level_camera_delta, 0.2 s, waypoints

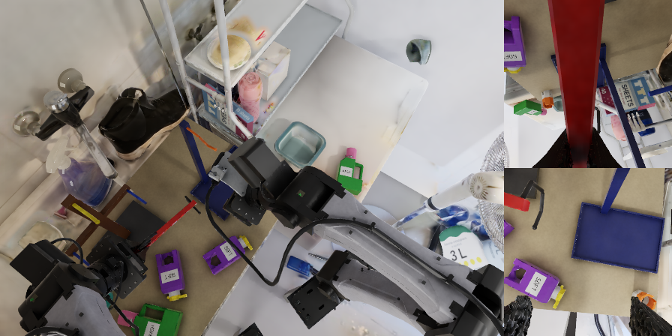R -27 650 218, -43 85 29, 50 -4 86, 65. L -224 677 108, 24 82 52, -69 -24 68, 11. Camera 987, 0 92 39, 100 0 0

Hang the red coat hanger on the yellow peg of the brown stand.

R472446518515512528501 L479485484485483488489
